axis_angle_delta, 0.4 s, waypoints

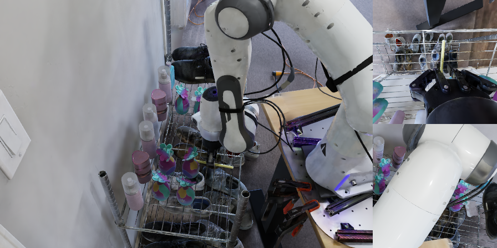R 304 -200 -188, -2 3 -100, 27 96 3, 29. Camera 448 477 856, -5 -64 -77, -100 8 -1

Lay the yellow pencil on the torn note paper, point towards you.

position: 0.7 -0.7 -1.3; rotation: -0.66 -0.36 -0.66 2.4; gripper: 2.9
